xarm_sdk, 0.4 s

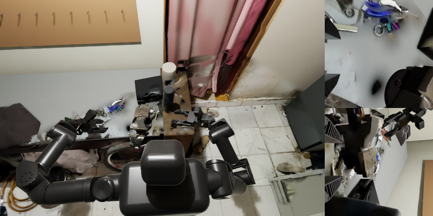R 424 -94 160, 34 89 -30, 93 -36 0, 54. L 427 378 68, 36 -50 -79, -82 -58 0, 57. Camera -81 7 1175, 49 -2 -87, -5 -100 0
right.set_servo_cartesian([424.3, -93.6, 159.8, -179.7, -72.3, 68.8])
right.set_gripper_position(487)
left.set_servo_cartesian([426.8, 378.4, 68.2, -179.8, -38.1, -54.8])
left.set_gripper_position(514)

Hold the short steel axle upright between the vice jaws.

right.set_servo_cartesian([424.3, -93.6, 159.9, -180.0, -72.3, 69.2])
right.set_gripper_position(489)
left.set_servo_cartesian([453.9, 427.0, 60.7, -179.8, -37.7, -53.7])
left.set_gripper_position(518)
